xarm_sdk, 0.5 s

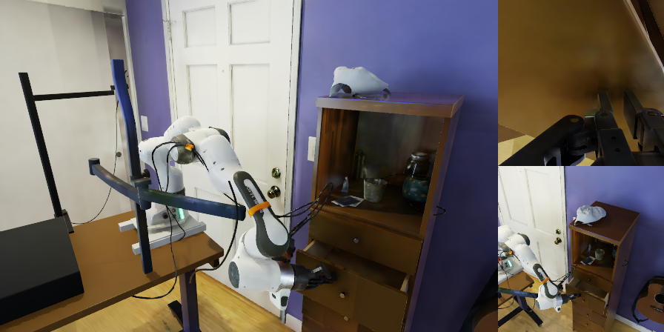R 751 210 -559, 29 91 -31, 52 12 85, 17. Camera 1202 -466 77, -75 58 -31, 61 79 0
arm.set_servo_cartesian([750.9, 210.0, -558.9, 110.0, -25.9, 153.5])
arm.set_gripper_position(163)

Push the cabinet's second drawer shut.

arm.set_servo_cartesian([721.7, 295.4, -565.3, 104.0, -27.0, 165.5])
arm.set_gripper_position(157)
